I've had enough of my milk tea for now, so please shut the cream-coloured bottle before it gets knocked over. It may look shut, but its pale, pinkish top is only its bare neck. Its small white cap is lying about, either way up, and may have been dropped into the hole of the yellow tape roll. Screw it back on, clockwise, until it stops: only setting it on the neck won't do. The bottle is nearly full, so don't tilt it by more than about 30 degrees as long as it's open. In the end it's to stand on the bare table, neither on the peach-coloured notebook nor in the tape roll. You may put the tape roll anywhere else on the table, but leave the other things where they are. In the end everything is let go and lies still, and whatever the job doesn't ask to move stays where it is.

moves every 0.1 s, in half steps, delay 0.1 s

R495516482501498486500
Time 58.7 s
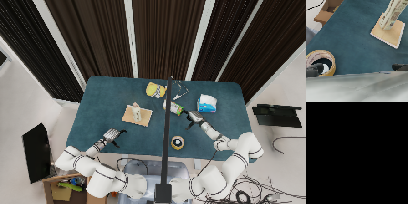C557 R558776385423563492476482595105e615694311 L447799360567574493538475589102e402713306

R488532465503496472500
R482536455499498472500
R484534457499500472500
R482534457499498472500
R478534455499498474500
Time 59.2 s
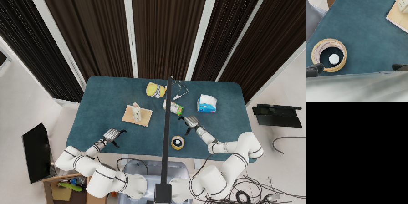C557 R556784376443582492468487594105e614694312 L447799360567574493538475589102e402713306

R480536455501498472500
R480536455501498472500
R485522473499500484500
R485518477499500486500
R491522476501498480500
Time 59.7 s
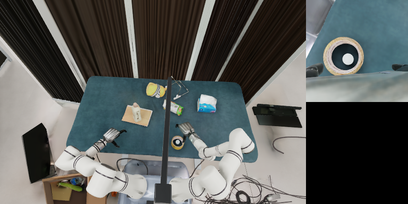C557 R552792367463593492464494593105e608697318 L447799360567574493538475589102e402713306

R484524469499498484500
R491512484500498492500
R493510488500498492500
R495512488501498488500
R491512482501500490500
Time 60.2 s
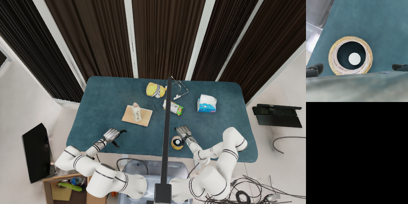C557 R551796363476597492462498592105e603702322 L447799360567574493538475589102e402713306

R493510486500500492500
R495510488500500494500
R495510488502498492500
R495510486500498492500
R496506492
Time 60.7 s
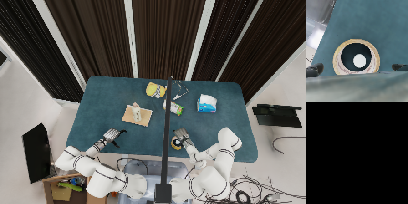C557 R550798359483598492461500592105e599706323 L447799360567574493538475589102e402713306

hold
hold
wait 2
R500514500
R500526500
R500528498
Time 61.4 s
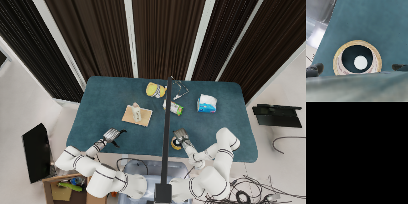C557 R549800359484598492461501592105e598707324 L447799360567574493538475589102e402713306

R500524498
R500520498
R500518498
R500516498
R500516498
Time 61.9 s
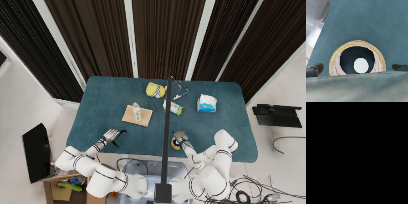C557 R549805359484598492461501592105e597711323 L447799360567574493538475589102e402713306

R500518496
R500512496
R500506498500500500460
R500502500500500500460
R502502498500500500476
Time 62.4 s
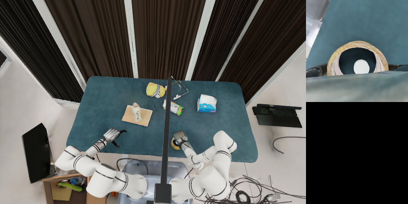C557 R549808359484598492461501592089e596713322 L447799360567574493538475589102e402713306

R502502498500500500476
R502502498500500500476
hold
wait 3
R502470500
R504438500
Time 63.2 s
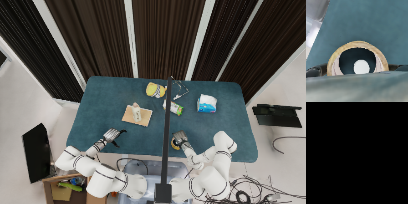C557 R549807358484598492461501592089e597713322 L447799360567574493538475589102e402713306

R528444503
R556472499
R562494491
R558498491
R562500491
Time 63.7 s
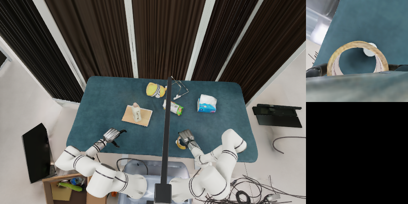C557 R559800357484598492461501592089e604704320 L447799360567574493538475589102e402713306

R572502492
R574500492
R568500490
R562500493
R544500496
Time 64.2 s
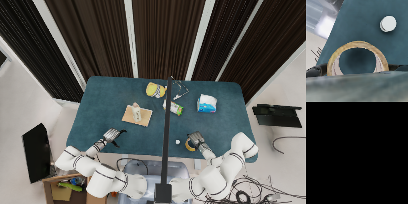C557 R576801354484598492461501592089e613699313 L447799360567574493538475589102e402713306

R530508498
R518516499
R514518499
R510514499
R508510500
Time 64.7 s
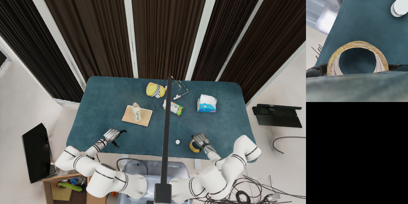C557 R583804353484598492461501592089e615700310 L447799360567574493538475589102e402713306

R502506500
R498506502
R496510504
R496512502
R496510502
